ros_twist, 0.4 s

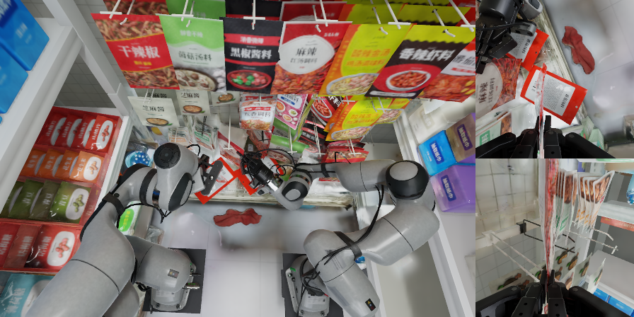R 470 26 330, 56 77 32, -79 60 -7, 5. L 327 161 411, 27 -13 -95, -87 40 -30, 6. Camera -37 23 1277, 45 1 -89, 4 -100 1

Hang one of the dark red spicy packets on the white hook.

right_twist: {linear: {x: 0.118, y: 0.015, z: -0.004}, angular: {x: 0.00, y: 0.01, z: -0.32}}
right_gripper: {position: 0.000}
left_twist: {linear: {x: 0.000, y: 0.000, z: 0.000}, angular: {x: 0.00, y: 0.00, z: 0.00}}
left_gripper: {position: 0.000}
